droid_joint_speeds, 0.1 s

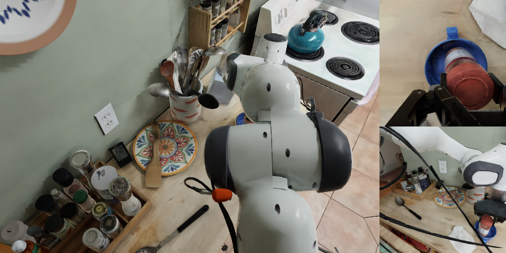R joints -38 36 -23 -91 16 122 -71, 369 -578 110, -3 1 -100, -6 100 1, 55. Camera 149 54 866, 39 -44 -81, -75 -66 0

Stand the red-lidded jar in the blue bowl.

[-0.01, 0.04, 0.02, -0.01, 0.01, 0.05, 0.01, 0.83]
